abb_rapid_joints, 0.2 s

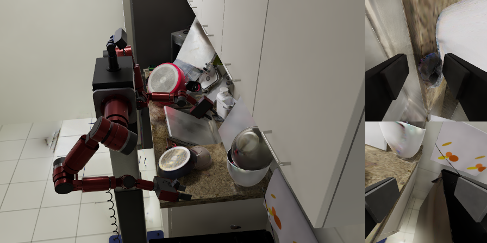R joints 52 -91 77 115 -49 -15 -154, 285 -432 282, 92 1 -40, 14 -95 29, 77. L joints -98 -100 99 -80 14 40 -97, 598 380 154, 76 -8 -64, 64 -7 77, 46. Camera 109 -1553 1459, 12 82 -56, 99 -14 0
T_ROB_R: MoveAbsJ [51.7,-90.7,77.4,115.0,-49.5,-14.7,-154.0], vmax, fine, tool0;
T_ROB_R: g_MoveTo 77.4;
T_ROB_L: MoveAbsJ [-98.2,-100.1,98.6,-79.7,14.1,39.5,-97.1], vmax, fine, tool0;
T_ROB_L: g_MoveTo 46.3;

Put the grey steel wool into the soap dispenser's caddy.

T_ROB_L: MoveAbsJ [-98.6,-100.0,98.4,-78.1,14.2,38.4,-97.3], vmax, fine, tool0;
T_ROB_L: g_MoveTo 44.8;
